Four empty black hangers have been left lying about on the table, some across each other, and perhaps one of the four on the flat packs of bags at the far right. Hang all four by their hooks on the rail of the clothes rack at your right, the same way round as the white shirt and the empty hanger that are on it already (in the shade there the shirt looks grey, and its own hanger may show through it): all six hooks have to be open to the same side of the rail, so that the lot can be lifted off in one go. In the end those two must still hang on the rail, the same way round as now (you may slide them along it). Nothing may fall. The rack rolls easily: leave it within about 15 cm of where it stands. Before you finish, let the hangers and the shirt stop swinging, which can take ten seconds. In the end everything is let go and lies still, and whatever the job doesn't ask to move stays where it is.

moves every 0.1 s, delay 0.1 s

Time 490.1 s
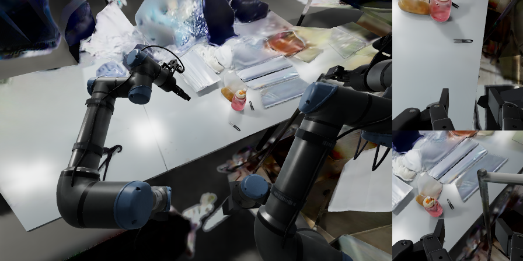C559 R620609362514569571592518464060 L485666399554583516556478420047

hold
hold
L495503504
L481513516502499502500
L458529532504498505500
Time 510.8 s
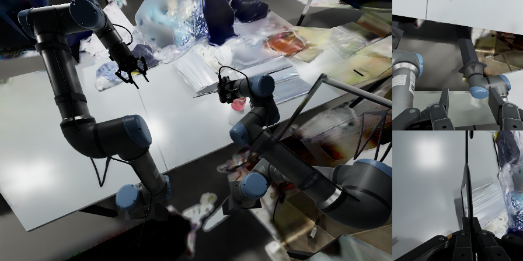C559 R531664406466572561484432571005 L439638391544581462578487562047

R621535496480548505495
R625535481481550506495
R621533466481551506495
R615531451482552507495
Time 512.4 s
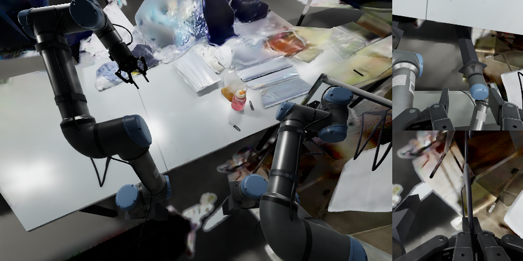C559 R636694349517599499598483491005 L439638391544581462578487562047

hold
hold
R507493506504504500495
R526474518513514500495
R556448531525525499495
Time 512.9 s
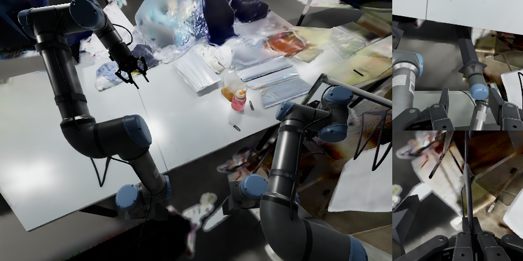C559 R638692350517599501598483487005 L439638391544581462578487562047

R584426533533533497495
R600417522535534495495
R596422507531529494495
R569445497521519495495
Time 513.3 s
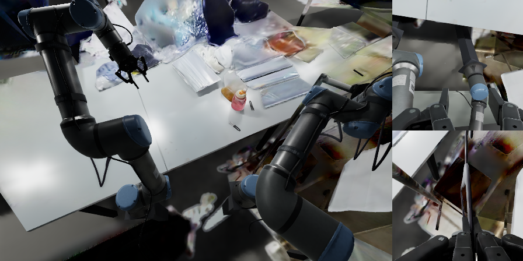C559 R667667361526591531584494447005 L439638391544581462578487562047

R533474496509509497495
R508494499502503499495
hold
hold
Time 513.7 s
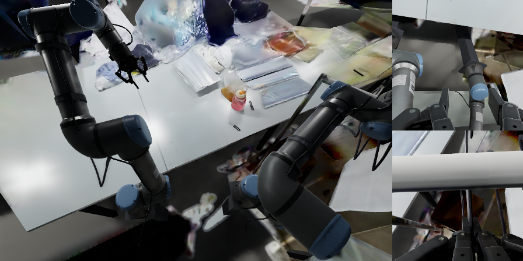C559 R680657360533586539577499436005 L439638391544581462578487562047

hold
hold
R498496497502500498495
R495493494504500497495
R494490492506500495495
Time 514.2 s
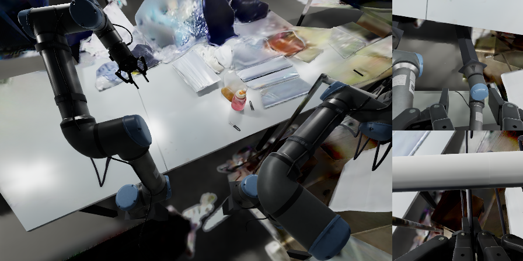C559 R679656360535585540577499436005 L439638391544581462578487562047

R494489492506500495495
R495492493506500495495
R494495494505500496495
R495499494505500496495
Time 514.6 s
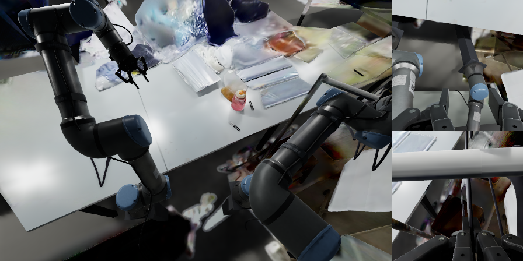C559 R677653357539579546577499436005 L439638391544581462578487562047

R495499494505500496495
R496502495506500495495
R496504496507500494495
R497506497507500494495
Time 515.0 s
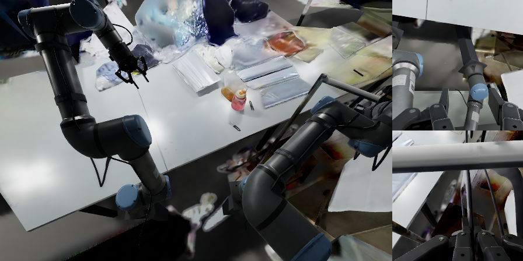C559 R675653355544574552577499436005 L439638391544581462578487562047

R498507496507500494495
R498507497507500494495
R498508497507500494495
R499509499507500494495
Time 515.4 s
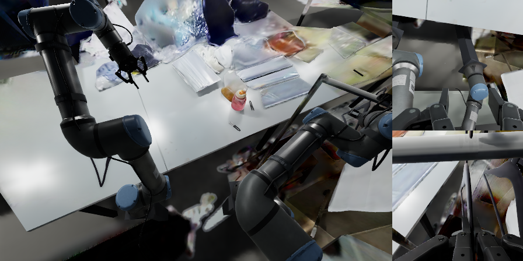C559 R674655354549565558577499436005 L439638391544581462578487562047

R501510500507500494495
R501507500506500495495
R501506501505500495495
R501506501505500496495
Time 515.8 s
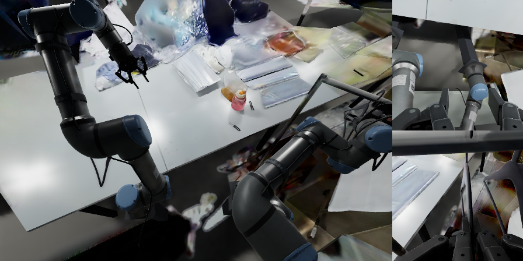C559 R675658354553556563577499436005 L439638391544581462578487562047

R501508502506500495495
R502506502505500496495
R502506502504500497495
R503505503503500498495
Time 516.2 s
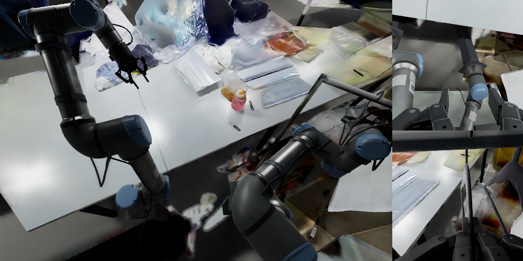C559 R675660355556549567577499436005 L439638391544581462578487562047

R503505502503500498495
R503505502
R502504502502500498495
R501503502
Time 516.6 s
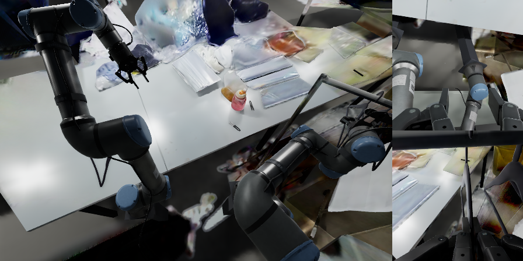C559 R676662356557545568577500436005 L439638391544581462578487562047

R501503502502500498495
R501503502
R502503502
R502502502501500499495
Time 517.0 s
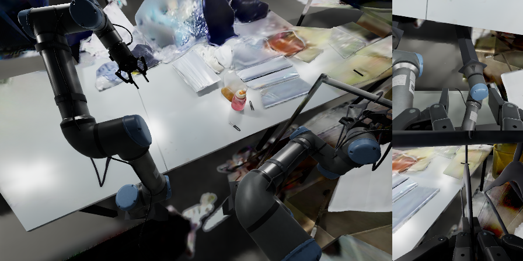C559 R676663356558543569577499436005 L439638391544581462578487562047

R502503501
R501503501502500499495
R501503501
R501502502502500499495
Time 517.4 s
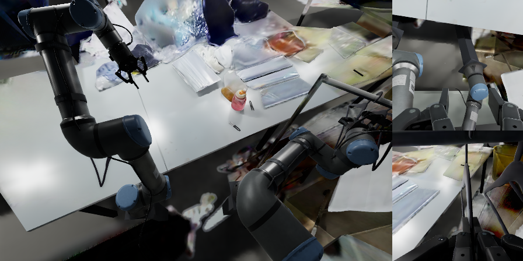C559 R677663357559541570577499436005 L439638391544581462578487562047

R502502501
R502503501502500498495
R502503501
R501503502
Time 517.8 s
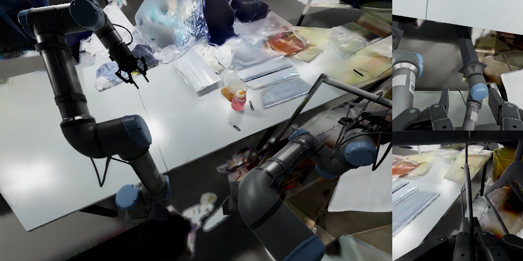C559 R677664358559538571577500436005 L439638391544581462578487562047

R501501501
hold
hold
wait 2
R500500500501500500540
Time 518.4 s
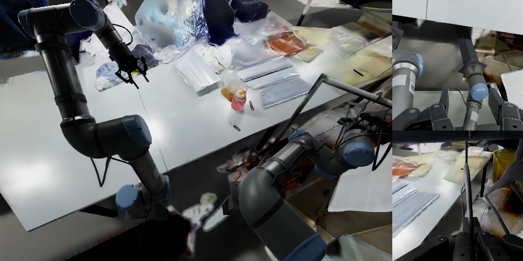C559 R677665358559538571577500436005 L439638391544581462578487562047

R500500500501500500540
R500500500501500500540
R500501500500500500540
R500501500500500500529
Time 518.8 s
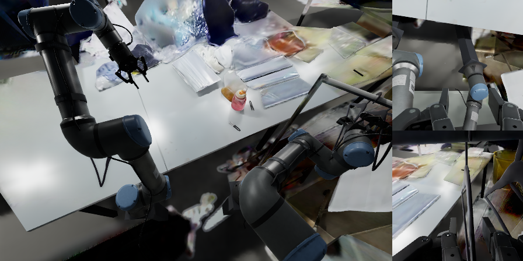C559 R677664358559537571577500436038 L439638391544581462578487562047

R500501500500500500517
hold
hold
hold
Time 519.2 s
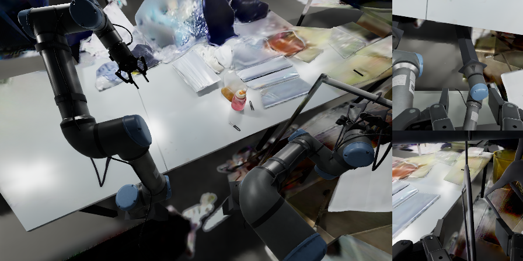C559 R677665358559537571577500436060 L439638391544581462578487562047

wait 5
R497494496
R493489493
R487476485
R483469481
R481466478
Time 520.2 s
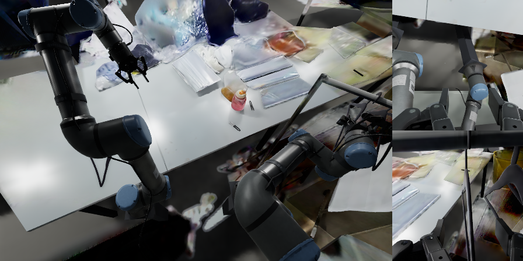C559 R675660354559538571577500436060 L439638391544581462578487562047

R482470481
R472469497498494501500
R461467513496489504500
R451465524494484505500
